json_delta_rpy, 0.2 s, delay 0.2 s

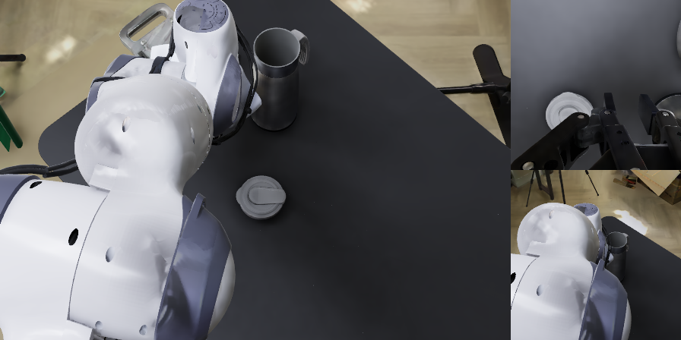R 478 365 144, 0 0 -100, 73 69 0, 30. Camera 199 -67 1169, 25 29 -92, 76 -65 0

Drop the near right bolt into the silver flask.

{"arm": {"position": {"x": 1.5, "y": 49.1, "z": -10.6}, "rotation": {"roll": -0.1, "pitch": 0.0, "yaw": -1.9}}}
